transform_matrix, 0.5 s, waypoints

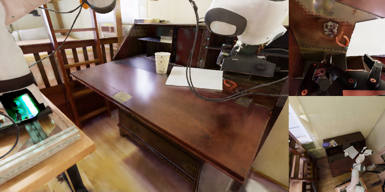R 649 -538 89, 67 18 -72, -25 97 1, 88. Camera -34 -640 281, 65 59 -48, 67 -74 -1
matrix: -0.703 -0.250 0.665 0.649 -0.175 0.968 0.180 -0.538 -0.689 0.010 -0.724 0.089; gripper: 0.088

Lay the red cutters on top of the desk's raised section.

matrix: -0.709 -0.252 0.658 0.657 -0.182 0.968 0.174 -0.540 -0.681 0.003 -0.732 0.088
